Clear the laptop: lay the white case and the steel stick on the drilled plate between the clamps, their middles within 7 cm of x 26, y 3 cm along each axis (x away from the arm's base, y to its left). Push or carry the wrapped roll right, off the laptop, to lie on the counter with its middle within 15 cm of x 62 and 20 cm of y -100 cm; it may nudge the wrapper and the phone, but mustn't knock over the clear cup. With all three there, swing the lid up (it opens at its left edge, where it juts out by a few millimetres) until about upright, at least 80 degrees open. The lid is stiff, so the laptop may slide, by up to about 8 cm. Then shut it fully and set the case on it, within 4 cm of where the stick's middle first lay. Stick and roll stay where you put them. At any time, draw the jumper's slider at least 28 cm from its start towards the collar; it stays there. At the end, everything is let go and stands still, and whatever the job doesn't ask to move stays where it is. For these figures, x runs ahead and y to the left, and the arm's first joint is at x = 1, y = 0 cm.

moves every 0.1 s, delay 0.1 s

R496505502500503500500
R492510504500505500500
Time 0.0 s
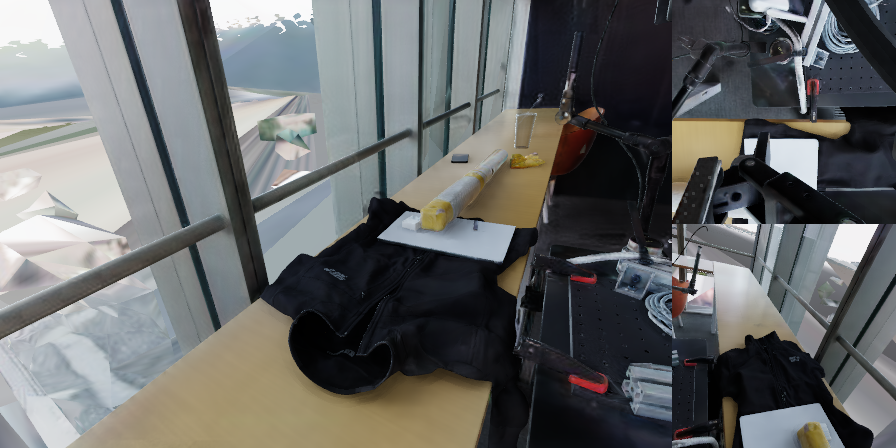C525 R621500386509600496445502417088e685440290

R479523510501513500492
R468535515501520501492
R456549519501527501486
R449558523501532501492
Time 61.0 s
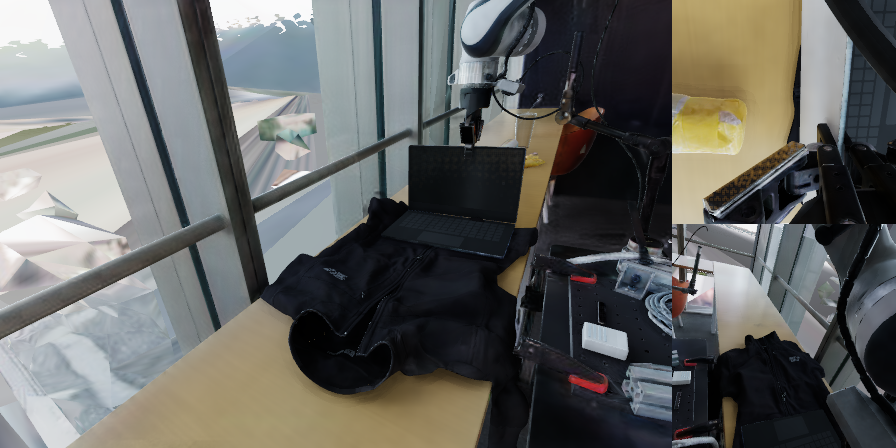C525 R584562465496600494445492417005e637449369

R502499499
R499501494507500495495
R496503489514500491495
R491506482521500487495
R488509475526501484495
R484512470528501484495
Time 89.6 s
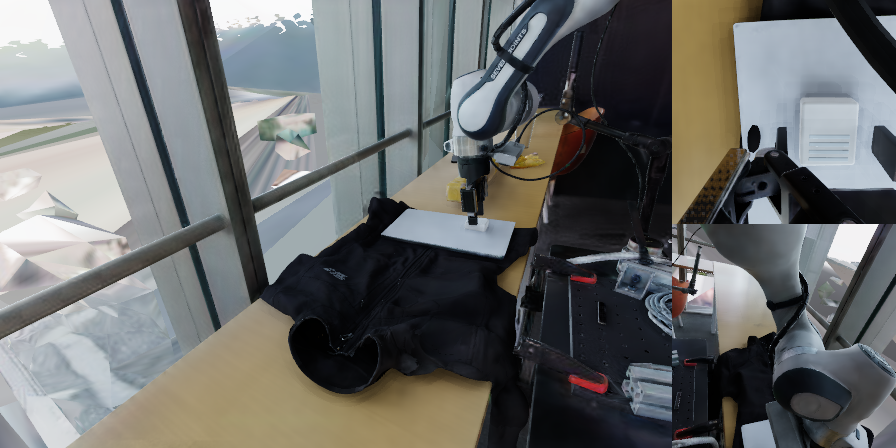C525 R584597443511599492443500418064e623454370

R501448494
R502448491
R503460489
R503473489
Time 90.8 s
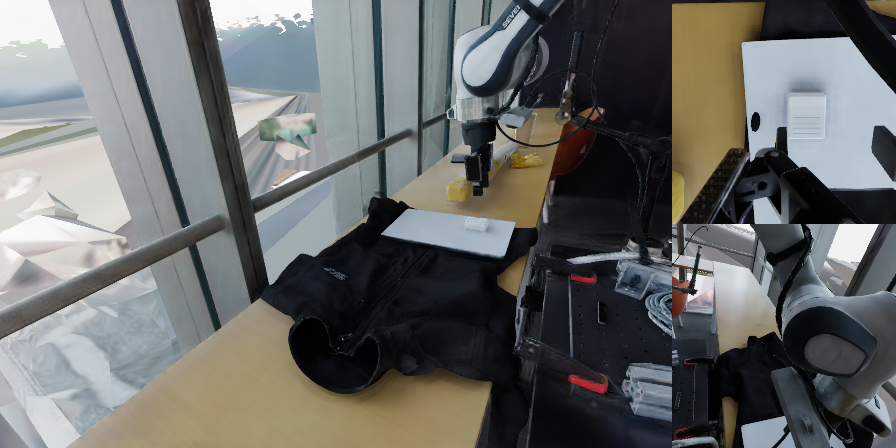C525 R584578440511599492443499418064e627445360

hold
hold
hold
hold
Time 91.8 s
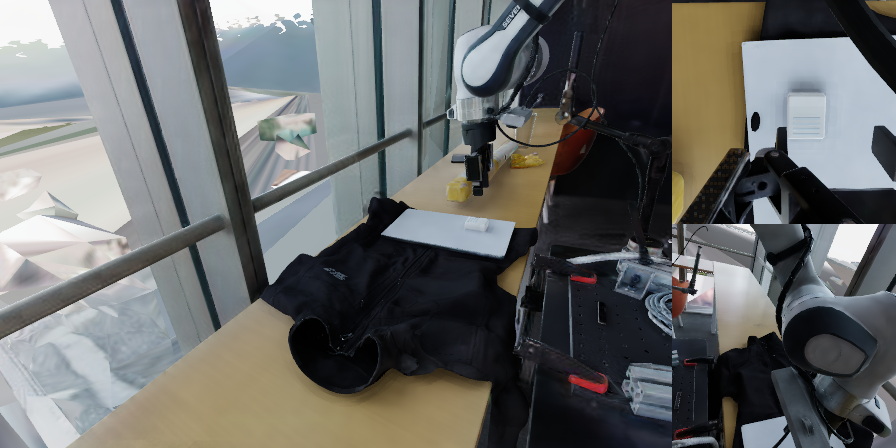C525 R584578440511599492443499418064e627445360

done
